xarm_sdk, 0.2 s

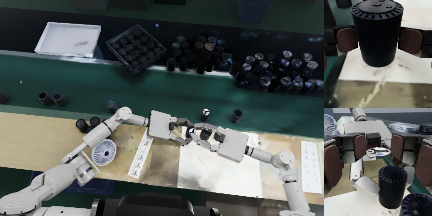R 512 -156 150, 34 93 -10, 94 -35 -4, 43. L 542 -163 35, 2 -92 -39, -100 0 -5, 38. Camera 19 -8 1278, 48 3 -88, 8 -100 1
right.set_servo_cartesian([511.6, -156.1, 149.9, -157.9, -83.7, 47.8])
right.set_gripper_position(358)
left.set_servo_cartesian([542.1, -163.2, 35.1, -172.2, -66.5, -97.2])
left.set_gripper_position(314)

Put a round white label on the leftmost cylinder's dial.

right.set_servo_cartesian([541.2, -155.2, 146.2, -160.0, -83.2, 50.4])
right.set_gripper_position(351)
left.set_servo_cartesian([540.4, -162.4, 32.2, -172.9, -66.3, -96.2])
left.set_gripper_position(215)
